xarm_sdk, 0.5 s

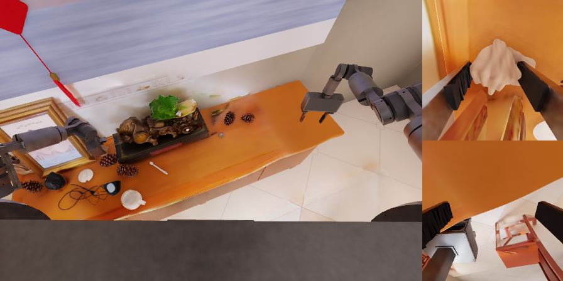R 705 -534 168, -13 1 -99, -7 -100 0, 96. L 600 617 29, 11 6 -99, -87 -47 -13, 50. Base. Camera 64 0 1036, 51 0 -86, 0 -100 0
right.set_servo_cartesian([704.8, -533.7, 167.9, -179.8, 7.4, -3.9])
right.set_gripper_position(850)
left.set_servo_cartesian([599.8, 616.9, 28.7, -172.6, 0.2, -61.4])
left.set_gripper_position(439)
base.move(0.0, 0.0, 0.0)

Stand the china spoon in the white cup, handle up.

right.set_servo_cartesian([704.7, -533.8, 168.0, -179.8, 7.5, -4.0])
left.set_servo_cartesian([599.1, 617.5, 24.1, -173.3, 0.1, -61.5])
left.set_gripper_position(547)
base.move(-0.2, 0.0, 0.0)
